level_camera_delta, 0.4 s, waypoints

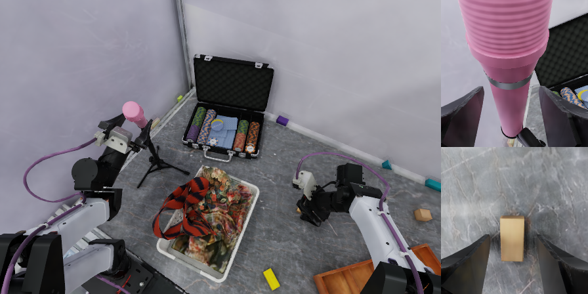R 276 765 270, -47 83 30, 55 1 83, 52. L -230 503 441, 41 -37 84, 89 37 -28, 61. Camera 786, 0 83 56, 100 0 0

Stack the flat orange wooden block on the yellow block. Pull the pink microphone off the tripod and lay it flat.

R500500500500500500460 L500500500500500500459
